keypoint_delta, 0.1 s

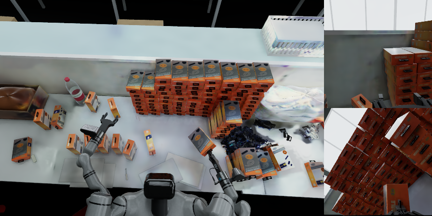R 282 1096 321, -26 24 93, 59 81 -5, 2. L -325 1064 543, 27 26 93, 96 0 -28, 66. Camera 1352, 0 87 49, 100 0 0

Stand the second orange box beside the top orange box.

R449511538490510494489500496
